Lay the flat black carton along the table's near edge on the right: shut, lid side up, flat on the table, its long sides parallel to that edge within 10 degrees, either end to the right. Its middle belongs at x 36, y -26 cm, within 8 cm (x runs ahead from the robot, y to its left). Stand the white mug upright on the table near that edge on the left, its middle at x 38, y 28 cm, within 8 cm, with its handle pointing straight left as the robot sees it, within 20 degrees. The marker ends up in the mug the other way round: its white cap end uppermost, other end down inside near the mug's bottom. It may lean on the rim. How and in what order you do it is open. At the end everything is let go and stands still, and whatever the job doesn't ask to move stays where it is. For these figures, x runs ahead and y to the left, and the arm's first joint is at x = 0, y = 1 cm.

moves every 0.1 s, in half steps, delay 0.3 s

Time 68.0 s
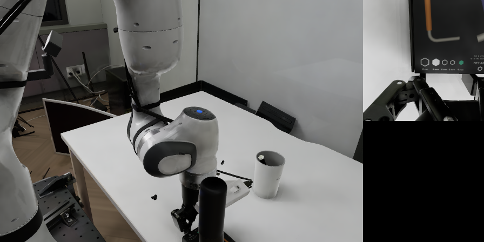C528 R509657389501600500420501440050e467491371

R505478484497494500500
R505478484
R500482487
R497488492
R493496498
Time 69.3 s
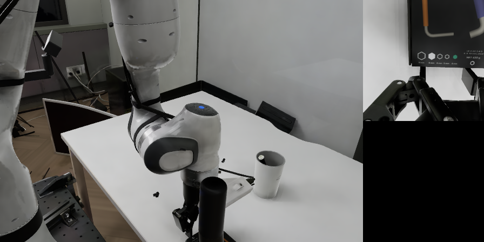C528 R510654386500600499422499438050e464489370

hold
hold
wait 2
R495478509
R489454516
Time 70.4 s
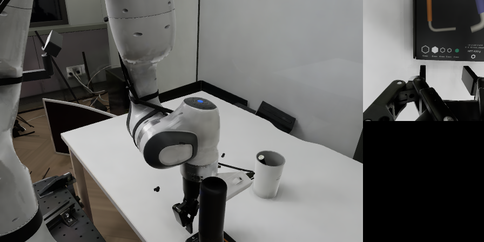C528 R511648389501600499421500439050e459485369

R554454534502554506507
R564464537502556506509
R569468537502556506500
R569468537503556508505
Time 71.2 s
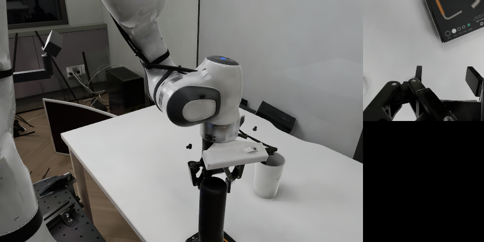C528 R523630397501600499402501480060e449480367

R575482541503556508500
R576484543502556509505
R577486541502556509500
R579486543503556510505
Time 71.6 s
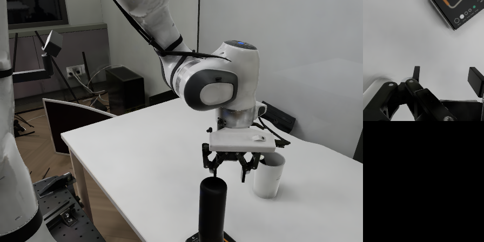C528 R532622401500600501401500512067e450480368

R580486545505556509500
R580486545505556509505
R580486545503556508500
R580490545503556508505
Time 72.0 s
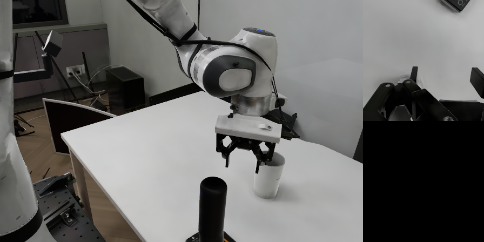C528 R541617405499600501408499538072e452482370

R579494547503556508500
R582504548505556509505
R581514549505554509500
R566520540503540508500
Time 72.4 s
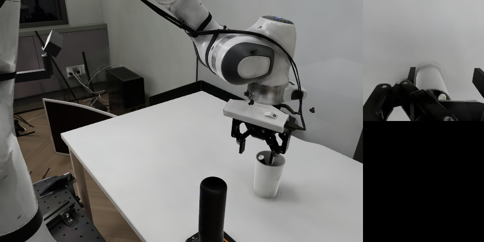C528 R551612409499600503422498562077e456484372

R559528538503534508500
R552528535503530508500
R548528533503530508500
R544526531503526508500
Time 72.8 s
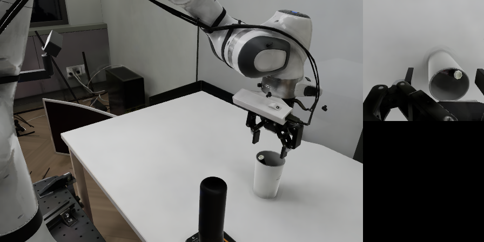C528 R559611414499600504438496578080e461488375

R538524526502520506500
R534524524502518506500
R531524524502516506500
R530524525503518508500
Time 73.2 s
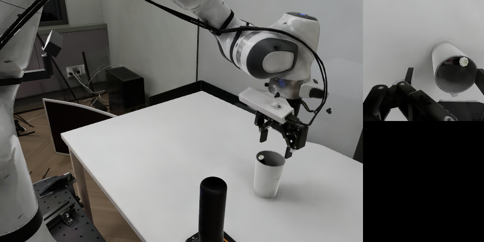C528 R564612416499600504448496585080e464491377

R531526524503518508500
R527526522502514506500
R525524519502510506500
R518522517502506506500
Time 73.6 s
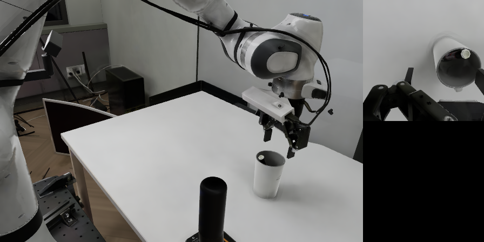C528 R566613418499600504454496589080e466493379

R515520516504506505500
R514520515504504505500
R514518515504504505500
R514516512
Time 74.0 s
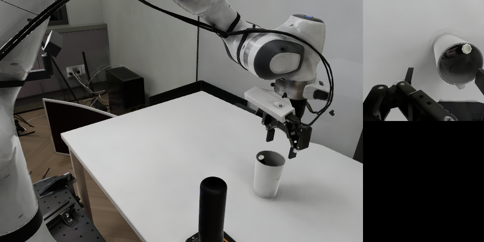C528 R567613418499600504456496590080e467495379

R513512510
R510504507
R505498504
R500494500
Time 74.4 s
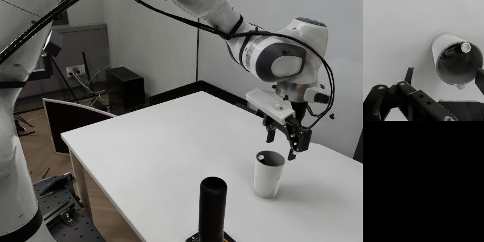C528 R568616419497600505458494590080e468496380

R498494497
R495496496
R495496496
R493496498
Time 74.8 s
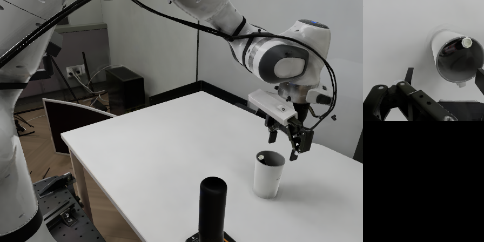C528 R570616420497600505458494591080e470498381

R493496498
R493496498
R493496498
R493496498
R493496498
R493496498
R493498498
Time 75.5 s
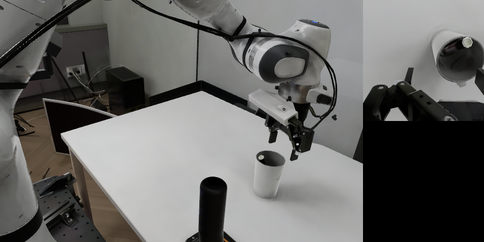C528 R570616420497600505458494590080e470498381

R495498496
R496500498
hold
hold
hold
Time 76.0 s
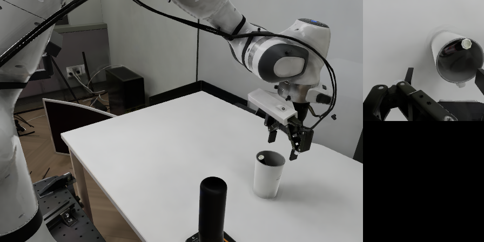C528 R569616420496600506458493590080e469497381

hold
R504502502
R508522504500502500491
R512544506500504500491
R512562506500504500481
R515578506500502500489
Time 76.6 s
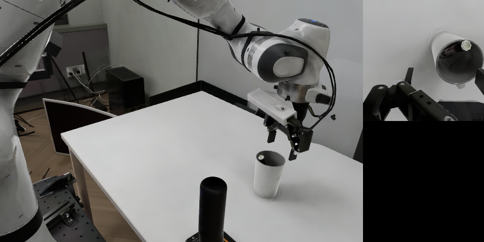C528 R568616420496600506458493590079e469497381

R515584506499502498480
R515582506500500497490
R515560509502500499478
R513540510502500499487
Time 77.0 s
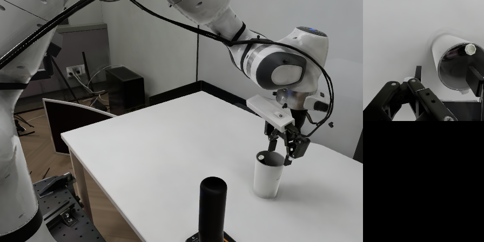C528 R568623419496600506459493591059e471499382

R513522510502500499476
R515512509502500499488
R513512510502500499478
R513512510502500499489
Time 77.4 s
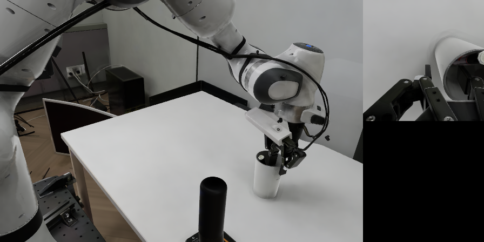C528 R568629419496600505459494591037e473502383

R515512509502500499475
R512512506502500499486
R512510503500500500487
R508508501500500500494
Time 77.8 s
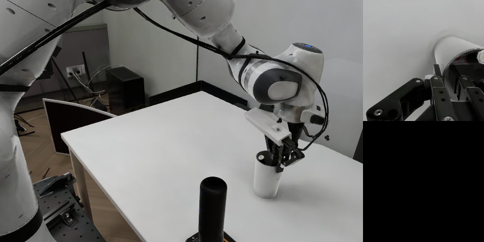C528 R568629420496600505459494591014e473502383

R506508501498500501494
R503508500498500501494
R503508500
R502508499
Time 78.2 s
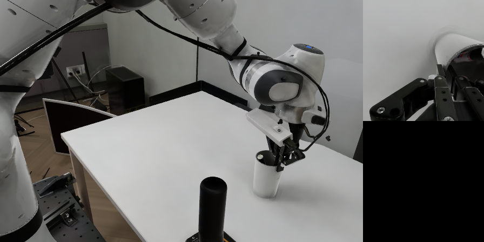C528 R570629420497600506459493591006e474503383

R500508500
R499508498
R499490498
R499474498
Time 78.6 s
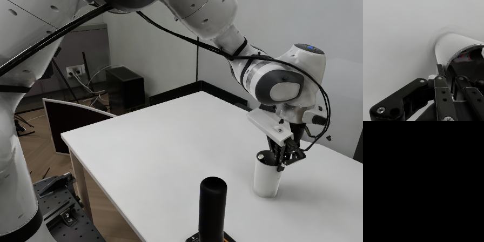C528 R570629421497600506459493591006e474503383

R498456497
R496438498
R498440497
R496442495
R494448492
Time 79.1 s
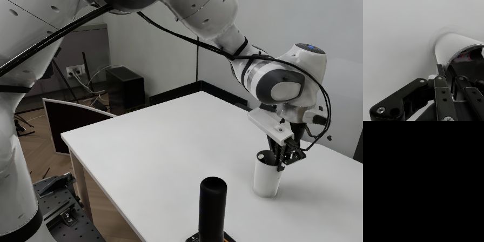C528 R570629421496600506459493591006e474504383

R490452490
R489454489
R489454489
R491456489
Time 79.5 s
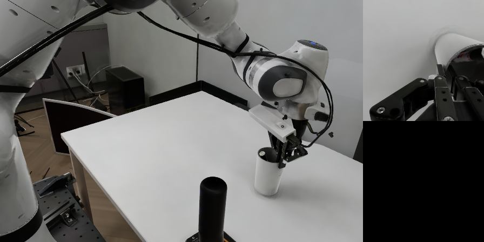C528 R571628422496600507459492591006e474503383

R491464489
R490478490
R490494493
R490506497
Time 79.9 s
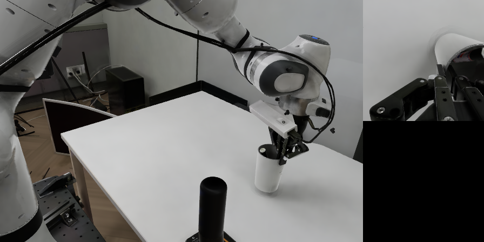C528 R571623421496600507459492591006e473502382

R496510501
R502508503
R506504505
R509502505
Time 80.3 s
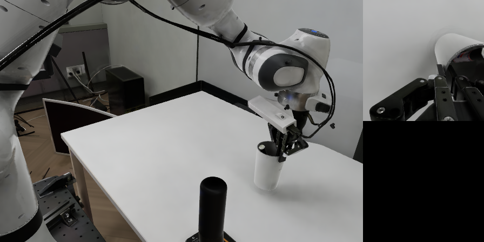C528 R569621420496600506459493591006e471500381

R508502504
R507502502
R506502501
R504502499
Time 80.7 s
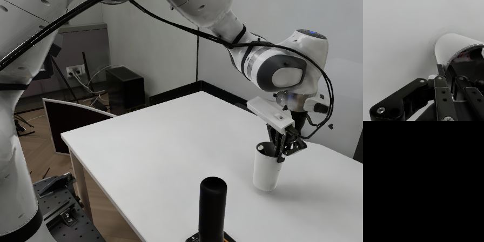C528 R569622420496600506459493591006e471500382

R504504499
R503504500
R504504502
R504504502
R504504502
R504502502
R504502502
R504500502
R504500502
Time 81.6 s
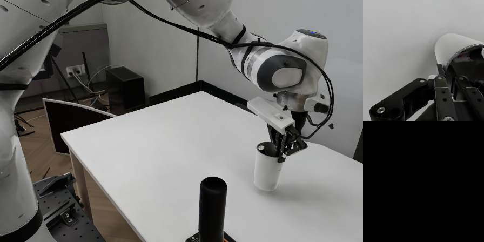C528 R569622420496600506459493591006e471500382

R504500502
hold
hold
hold
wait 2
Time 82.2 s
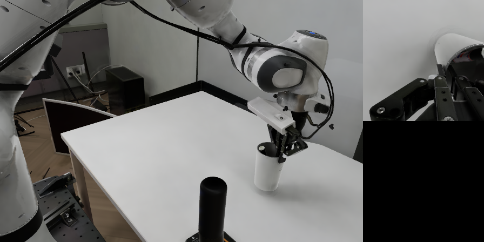C528 R570622420497600506459494591006e472500382

hold
R478498507501490502494
R458496517501482502494
R431496528501470502494
R407494534501462502494
R402490530501462502494
R394482526503460500494
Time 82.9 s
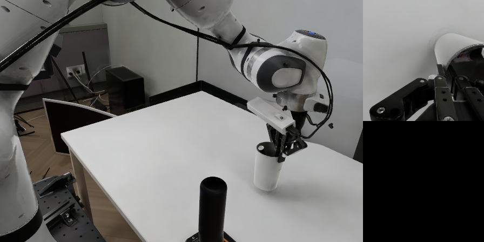C528 R568623423496600505454494589006e471500383

R389476523502458499494
R395476518503462498494
R391476519504460499494
R387478521503460500494
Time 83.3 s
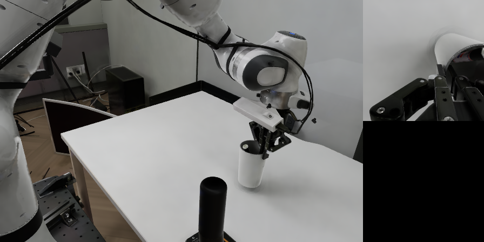C528 R559624428494600504441494580006e468497384

R397480517503462500494
R393482519502462499494
R392484520503460498494
R399484517503462498494
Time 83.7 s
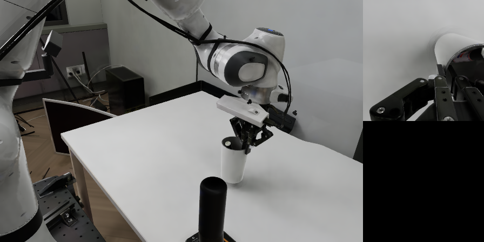C528 R546623434494600503427493568006e462493383

R395482518502462499494
R393482519502460499494
R401480516502462499494
R398482518503462498494
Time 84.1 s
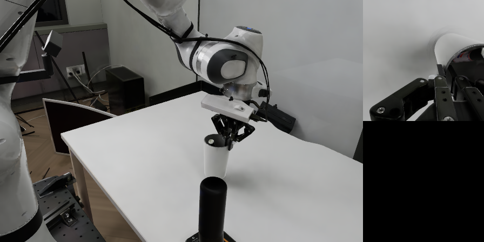C528 R533623440493600502415493553006e457489383

R397482517503460498494
R403482512503464498494
R399482513502462499494
R397482514502460499494
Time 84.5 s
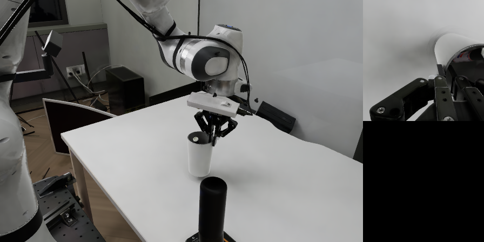C528 R521623445492600501407493537006e453487383

R406482512502464499494
R403482514503462498494
R400484514503460498494
R406484509503464498494
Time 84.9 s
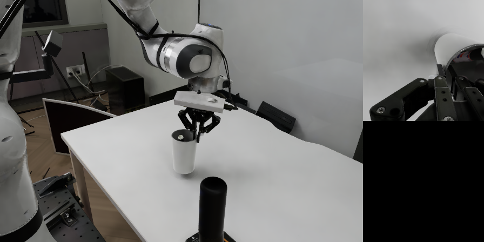C528 R509623451492600500403492521006e449485383

R403486509500462497494
R402486510500462497494
R411486508502464496494
R407488511503462498494
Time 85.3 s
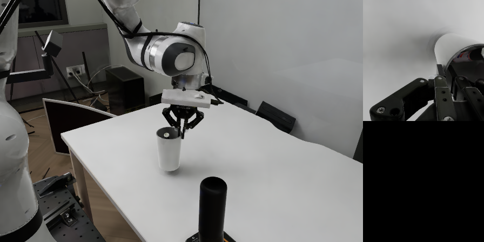C528 R498623455492600499401492506006e446484384

R405488510503462498494
R411488506502464499494
R409492507502462496494
R408494508502460496494
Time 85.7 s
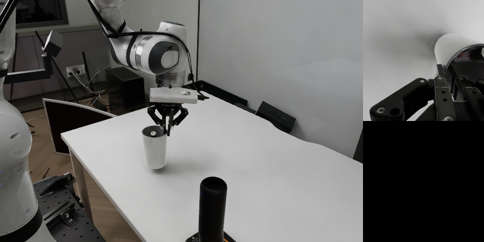C528 R485624461492600498401492488006e442483385

R420494504502466496494
R438508495502476499494
R457522490502482499494
R477534483502488499494
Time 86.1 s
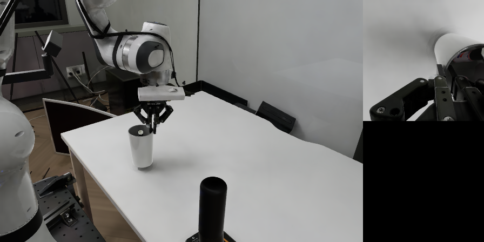C528 R472625466493600497404492472006e440483386

R485542484502490499494
R486534485502492499494
R489522489502494499494
R489514486
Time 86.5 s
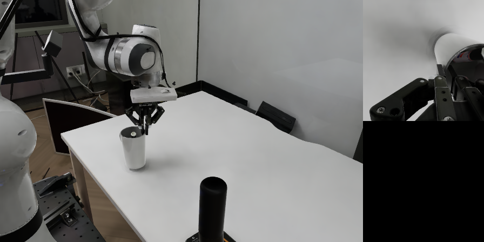C528 R468627467493600496406492467006e439483387

R489514486
R489514486500496500524
R489514486500496500524
R489514486500496500524
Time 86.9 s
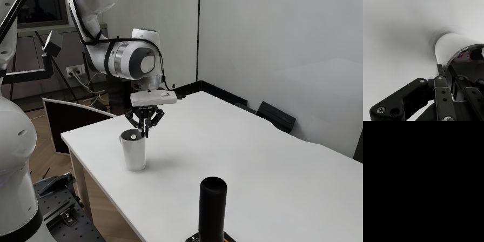C528 R468629467494600497406493467006e440484389

R489514486500496500513
R490508490
R492504493
R496498498
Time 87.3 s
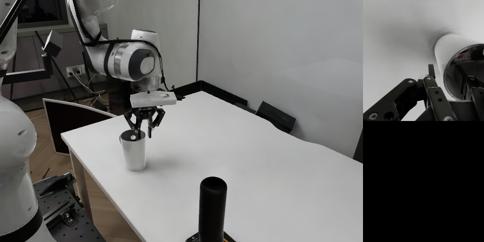C528 R468631466494600497406493466030e440484389

R498496501
R498496501
R500496500
R501496502
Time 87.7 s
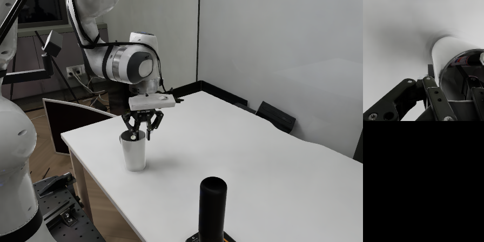C528 R467631465494600497407493465030e440484389

R503496500
R503482500500500500514
R503466500500500500514
R503438500500500500538
R502414499500500500527
R499408496498502501539
R498412494500502503526
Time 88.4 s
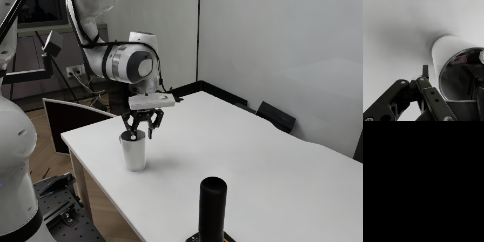C528 R467630465494600497407493464044e439483388

R494438495501502504514
R494464495499502506500
R491484495499504506500
R491494495500504507500
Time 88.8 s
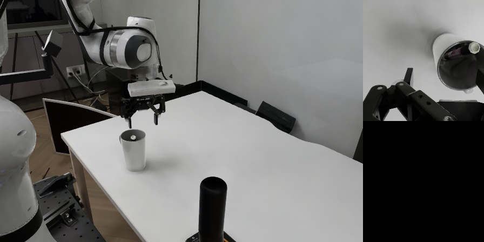C528 R468618466496600497407496463084e435480383

R491494495500504507500
R491494495500504507500
R494494495
R495494496
